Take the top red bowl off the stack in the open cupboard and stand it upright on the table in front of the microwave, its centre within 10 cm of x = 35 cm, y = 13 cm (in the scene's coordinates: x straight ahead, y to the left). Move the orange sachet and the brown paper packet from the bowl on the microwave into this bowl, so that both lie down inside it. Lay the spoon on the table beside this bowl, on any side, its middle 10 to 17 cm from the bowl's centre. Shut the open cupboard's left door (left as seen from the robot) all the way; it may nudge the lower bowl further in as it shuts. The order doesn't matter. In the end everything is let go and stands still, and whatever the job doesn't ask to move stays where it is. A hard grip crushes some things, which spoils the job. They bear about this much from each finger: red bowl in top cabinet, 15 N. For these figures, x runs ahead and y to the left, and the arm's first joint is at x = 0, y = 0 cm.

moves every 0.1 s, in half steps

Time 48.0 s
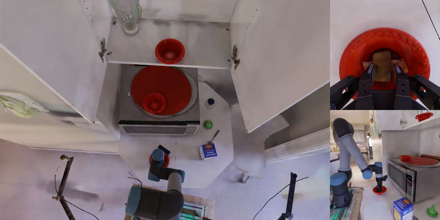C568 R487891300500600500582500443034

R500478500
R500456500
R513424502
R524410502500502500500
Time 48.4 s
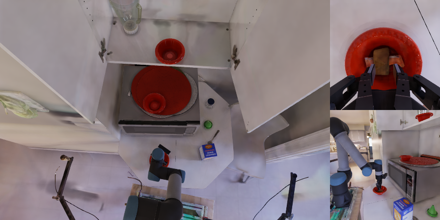C568 R488883299500600500582500443033

R554408504500506500500
R578418505500510500500
R599428506502510499500
R603430505502510499500
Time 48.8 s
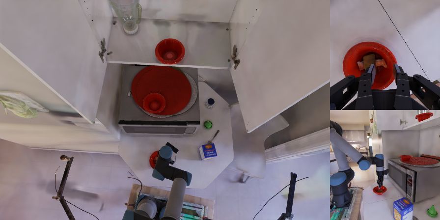C568 R502869300500600499579499439033

R603432505502510499500
R605432504500512500500
R606432506500510500500
R606430506500510500500
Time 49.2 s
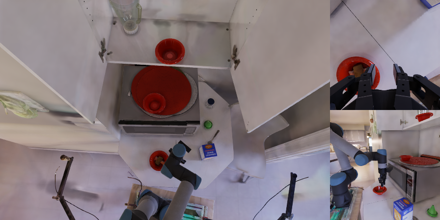C568 R520857301500600499575499434033

R605430504502510499500
R605430504502512499500
R605432504502510499500
R605432504500510500500
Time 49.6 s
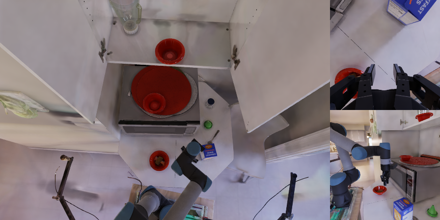C568 R539845301500600500570500429033

R604434502500510500500
R605432504500512500500
R566456502500506500500
R530480502
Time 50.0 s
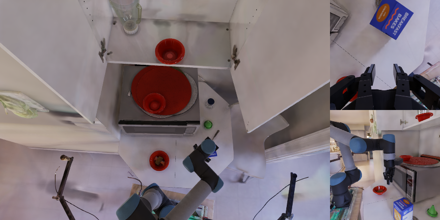C568 R554835302500600500566500425033

hold
hold
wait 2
R510498509
R535498534502496499500
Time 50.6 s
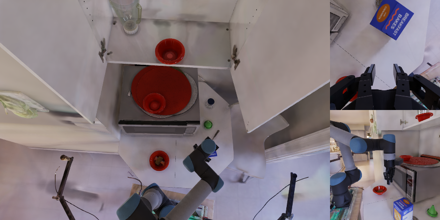C568 R555835303500600500567500426033

R568500569502492499500
R600510605500488500500
R620526628500486500500
R629544640500484500500
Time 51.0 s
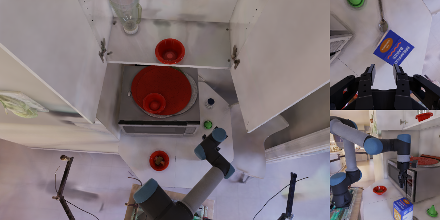C568 R573838321500600500572500431033

R623560635500484500500
R608568622500486500500
R585566598500488500500
R554548564500492500500
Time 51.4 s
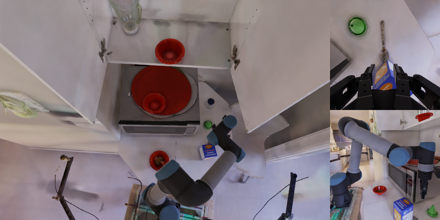C568 R592849341500600500577500437033

R521524531
R505506509
hold
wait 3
R501524504
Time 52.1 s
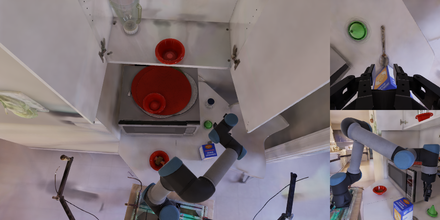C568 R594851344500600500578500438033

R508584510500498500500
R509654514500496500500
R505698509500494500500
R494692500
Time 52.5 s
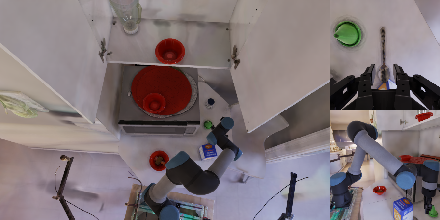C568 R595877346501600500580500439033

R490640495501496502500
R492568496
R497520497
hold
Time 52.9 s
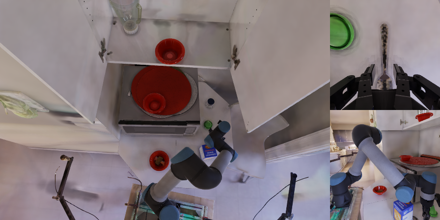C568 R594890345500600500580500441033

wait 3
R499510498
R500520500
R500528500
R500528500
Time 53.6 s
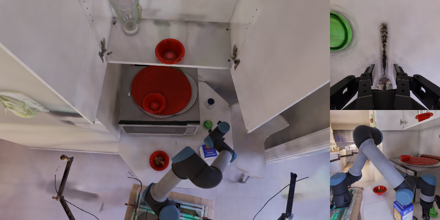C568 R594893345500600500580500441033

R497520499
R497514499
R497508499
R500504500
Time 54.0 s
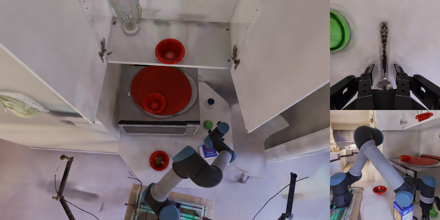C568 R594895345500600500580500441033

R500502500500500500466
R500500500500500500466
R500500500500500500467
R500500500500500500483
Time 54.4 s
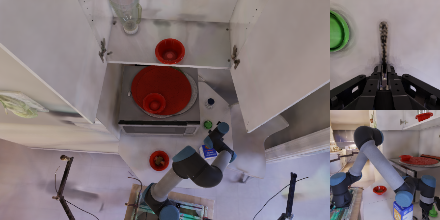C568 R594895345500600500580500441007

R500500500500500500493
R500500500500500500493
R501472502500500500493
R504444505
R507402508
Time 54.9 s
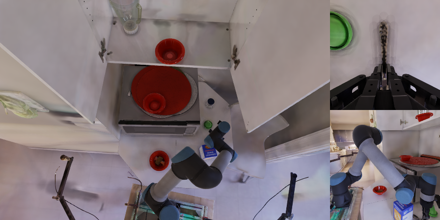C568 R594890345500600500580500441007

R508382512
R509366514
R509366514
R503366508499498498493
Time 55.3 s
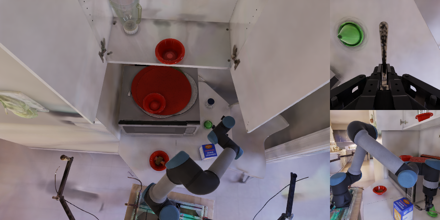C568 R596868347499600500580500441007

R496366501499496498493
R469382477501488497493
R449396456502480499493
R427414436502474499493
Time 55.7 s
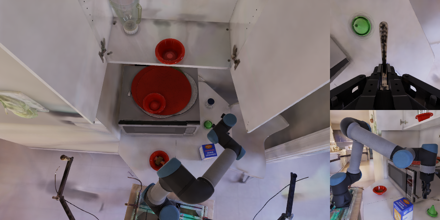C568 R590848342500600500585500448007

R424418433500472500493
R420426428500472500493
R420426428500470500493
R420428426502472499493
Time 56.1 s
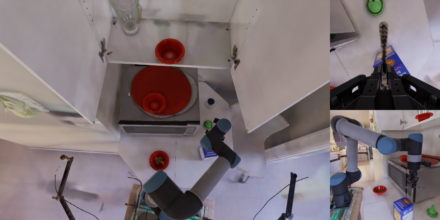C568 R576835329499600499593500463007

R418428427502472499493
R418428427502472499493
R420428426500470500493
R420428426500472500493
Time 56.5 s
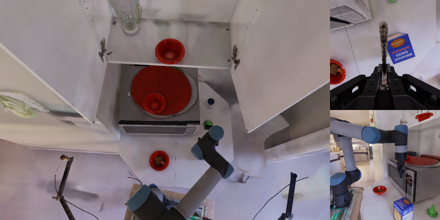C568 R561823316499600500598501481007

R420430426500472500493
R448454452501482497493
R476480479499492498493
hold
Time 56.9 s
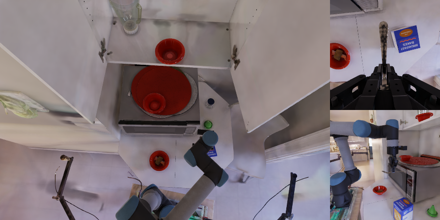C568 R553816308500600500600500490007

hold
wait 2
R499506503
R498530507
R494566515
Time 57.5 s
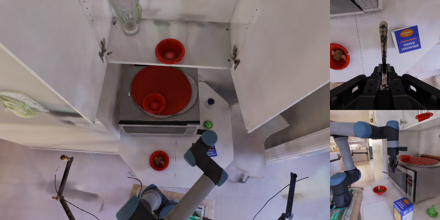C568 R553819309500600500600500490007

R487602517
R477630519
R466650512
R454664503
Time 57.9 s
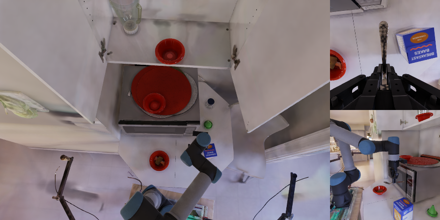C568 R548842312500600500600500490007

R442668490
R431666477
R422656463
R418640452
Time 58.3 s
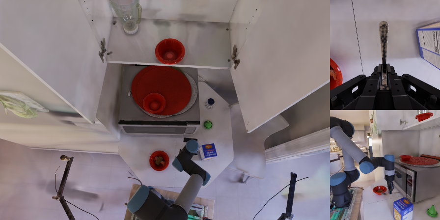C568 R536871308500600500600500490007

R418620446
R425598443
R436574448
R451552456
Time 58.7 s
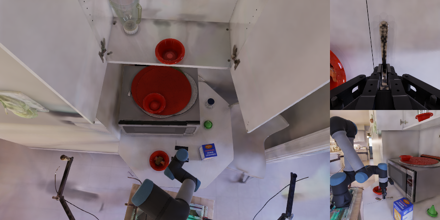C568 R523887298500600500600500490007

R467532473
R487514486
R497504497
hold
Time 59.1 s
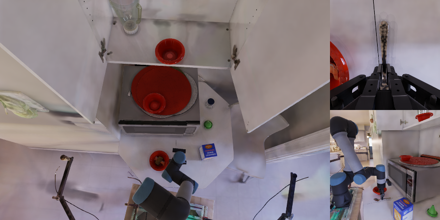C568 R520890295500600500600500490007

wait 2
R500508500
R500514500
R500518500
R500516500
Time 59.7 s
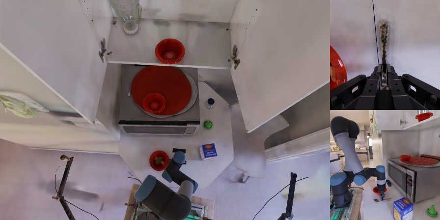C568 R520892296500600500600500490007

R499514498
R499512498
R499506498500500500516
R500502500500500500516
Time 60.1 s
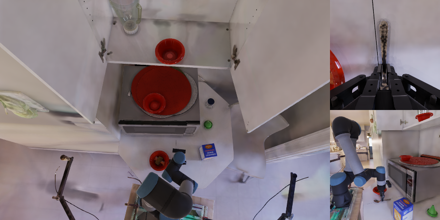C568 R520894295500600500600500490012

R500500500500500500516
R500500500500500500507
R500476500
R500452500
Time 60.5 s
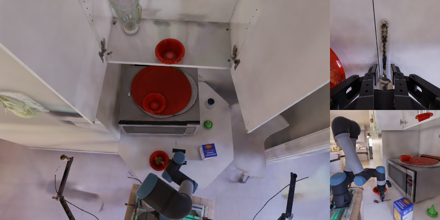C568 R520892295500600499600500490024

R483418506502500499536
R463406511504500501536
R431404520506500500535
R411414524508500499522
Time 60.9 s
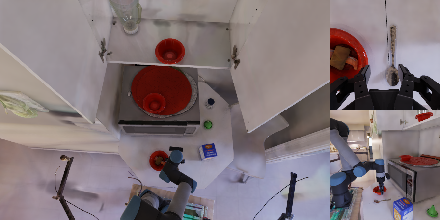C568 R512877297500600502600500490055

R395420528508500499509
R393422526510500499500
R391422527508500499500
R391424527508500499500
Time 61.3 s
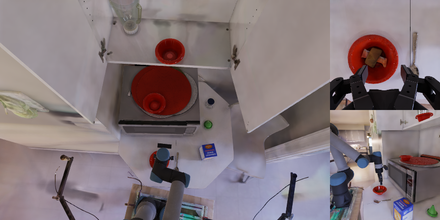C568 R493863302501600507600500490059

R392422529508500499500
R393422526508500499500
R393420526508500499500
R393420526508500499500
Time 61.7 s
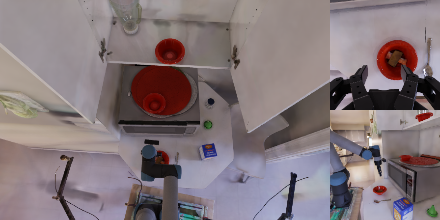C568 R473849306501599511600500490059

R393420526510500499500
R392420525510500499500
R395416521512502498500
R399414520514502497500
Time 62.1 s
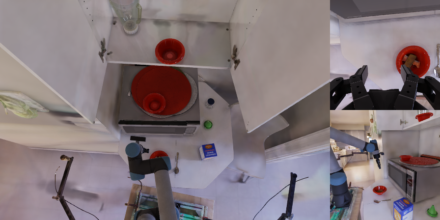C568 R454834311502598518599500490059

R404408516518502496500
R407404513520502495500
R410398510524504496500
R414396508526506495500
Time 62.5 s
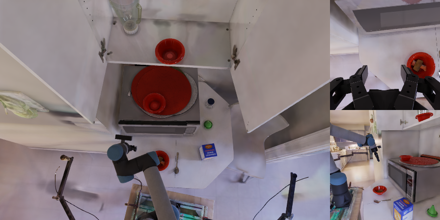C568 R438817313505595531599499488059

R419392505530506494500
R420390502532506493500
R427386498533506493500
R431384496535506492500
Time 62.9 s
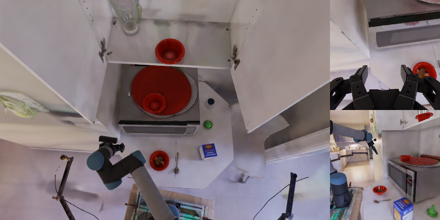C568 R424797313510587549599497484059

R437382494537508491500
R436380492538508493500
R438380492538508493500
R436378492538508493500
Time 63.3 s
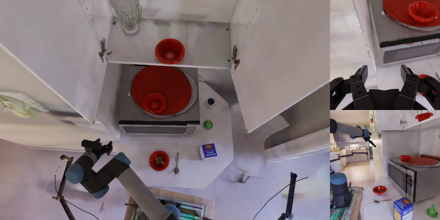C568 R413775312517572567598497478059

R436380492539508491500
R437378490540508493500
R437380490539508491500
R437378490540508493500
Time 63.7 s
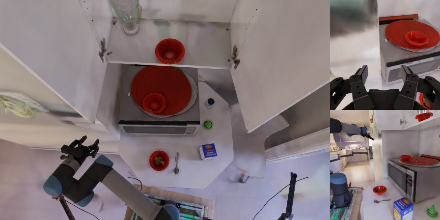C568 R402754310524552582596498473059

R437378490537508491500
R437380490538508493500
R459424493524506496500
R480468498512502498500
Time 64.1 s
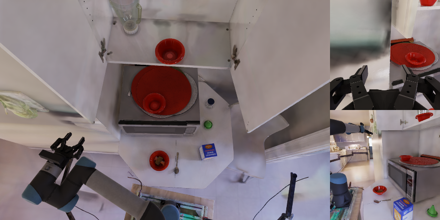C568 R392736309530534589595500468059

hold
hold
hold
hold
R503486520
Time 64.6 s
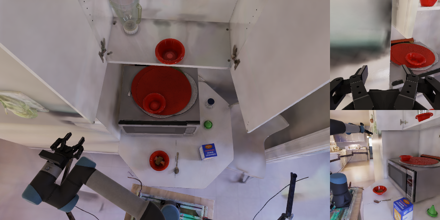C568 R392736309530534589595500468059

R503472539
R505452570
R503444583
R505436595
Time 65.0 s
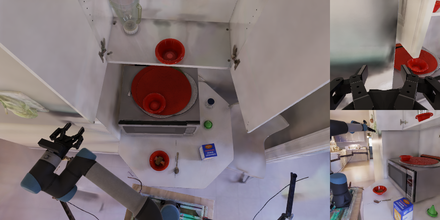C568 R393727321530534589595500468059

R505436595
R516458560
R525482523
R532500495500498500500
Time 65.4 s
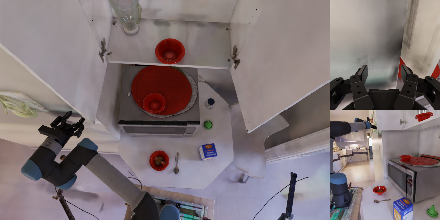C568 R396721330530534589595500469059

R534498495
R534498495500496500500
R528496495
R528496495500496500500
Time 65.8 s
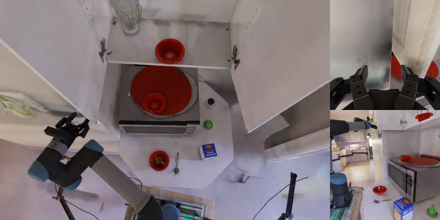C568 R401721329528534590596500470059

R530496496500494500500
R535498496500494500500
R535496498500494500500
R535496498501494502500
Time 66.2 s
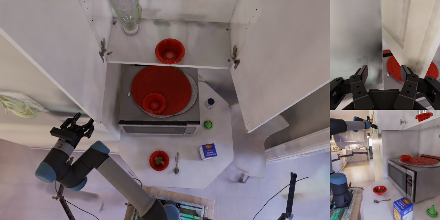C568 R407721329525534591596499474059

R537496498501494502500
R537498496500494500500
R535498496500494500500
R525496498
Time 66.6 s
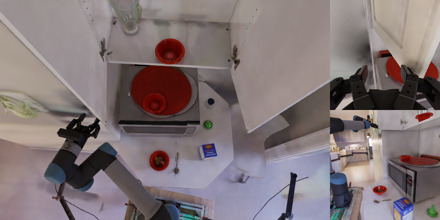C568 R412721329521535591597500477059

R525496500
R528496501500496500500
R537498502500494500500
R537496502502492499500
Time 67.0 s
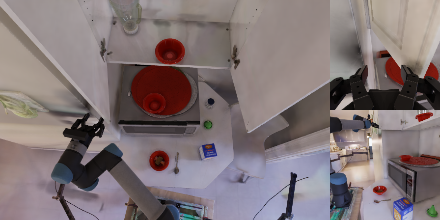C568 R417721329519535592598500480059

R537496502502494499500
R535496503500494500500
R535498503500494500500
R535498503
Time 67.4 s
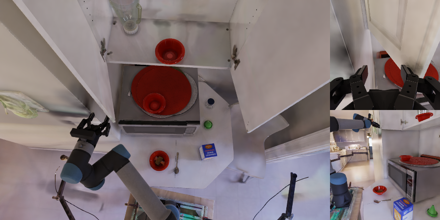C568 R423721330515535593599500484059

R525498500
R524496502501496502500
R525498504501494502500
R534498507500492500500
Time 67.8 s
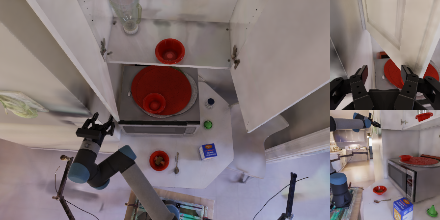C568 R428721331512534593599500487059

R534498507
R534496507500494500500
R534498507
R534498507500494500500
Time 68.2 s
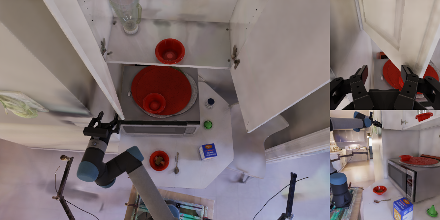C568 R433721332509535593600500490059

R532498508502494499500
R533496510502492499500
R531498510502494499500
R532498512500494500500
